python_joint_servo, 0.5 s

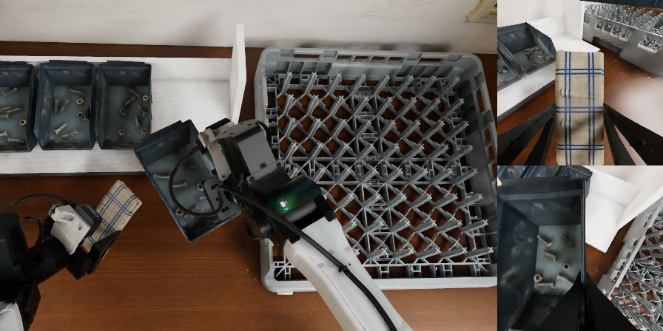R joints 28 100 88 -49 -3 1, 384 -30 212, 42 30 -86, 49 -87 -6, 3. L joints 9 88 29 12 44 34, 334 177 91, 58 -63 -52, -71 -70 5, 61. Camera 150 9 953, 32 -11 -94, -4 -99 10
right.servo_j([0.491, 1.739, 1.544, -0.848, -0.060, 0.010])
right.gripper.move(0.003)
left.servo_j([0.156, 1.540, 0.503, 0.213, 0.767, 0.595])
left.gripper.move(0.061)

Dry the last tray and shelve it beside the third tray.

right.servo_j([0.492, 1.742, 1.550, -0.846, -0.074, 0.010])
right.gripper.move(0.000)
left.servo_j([0.179, 1.628, 0.617, 0.163, 1.058, 0.777])
left.gripper.move(0.046)
